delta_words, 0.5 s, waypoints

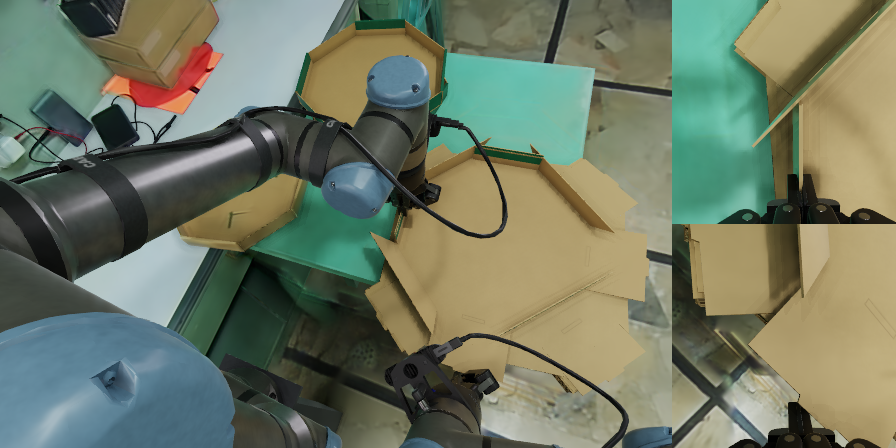R 68 721 75, 22 88 42, 85 -38 36, 0. L 2 677 368, 0 100 0, 95 0 -32, 3. Camera 751, -16 88 45, 98 18 0

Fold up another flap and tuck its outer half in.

R right 8 up 67 away 29 tipnear 1 L right 0 close 3
